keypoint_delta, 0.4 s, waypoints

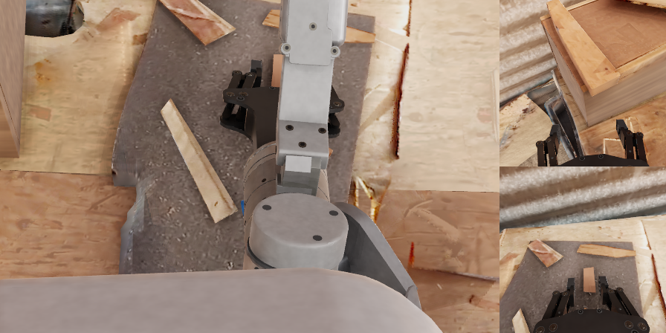R 27 816 564, -1 47 88, 100 8 -3, 30. L -453 657 468, 29 58 76, 94 -1 -35, 72. Camera 842, 0 86 51, 100 0 0

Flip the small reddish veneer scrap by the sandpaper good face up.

R500498507508503500499501499
